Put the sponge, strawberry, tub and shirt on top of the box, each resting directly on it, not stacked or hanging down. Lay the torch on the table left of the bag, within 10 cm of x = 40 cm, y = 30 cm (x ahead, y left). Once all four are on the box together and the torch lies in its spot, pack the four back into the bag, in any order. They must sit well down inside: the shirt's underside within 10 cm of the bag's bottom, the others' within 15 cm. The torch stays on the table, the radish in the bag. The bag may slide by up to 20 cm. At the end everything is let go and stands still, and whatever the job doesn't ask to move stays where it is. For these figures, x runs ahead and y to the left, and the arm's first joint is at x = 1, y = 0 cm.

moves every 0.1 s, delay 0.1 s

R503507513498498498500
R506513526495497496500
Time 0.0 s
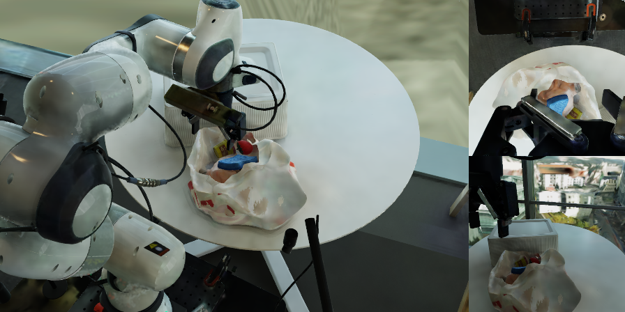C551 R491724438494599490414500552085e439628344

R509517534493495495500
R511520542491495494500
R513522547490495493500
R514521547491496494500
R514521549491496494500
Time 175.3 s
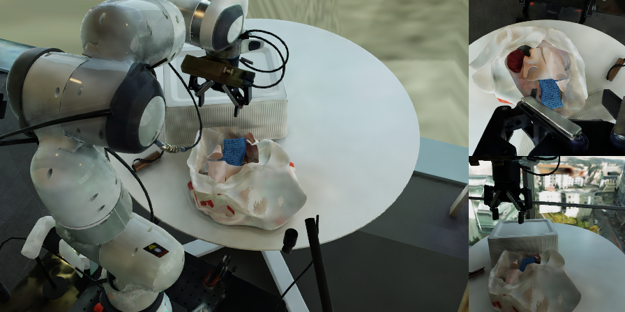C551 R494729466494599485407499536085e452624372

hold
hold
hold
hold
hold
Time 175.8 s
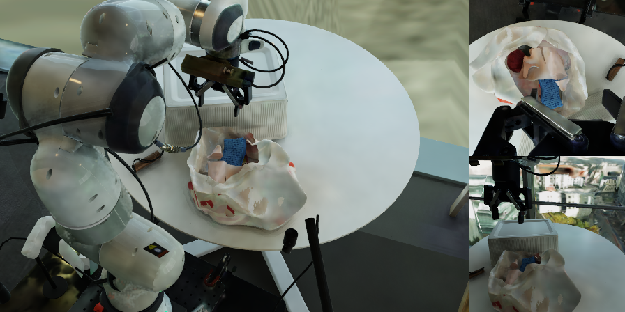C551 R494729466494599485407499536085e452624372

done
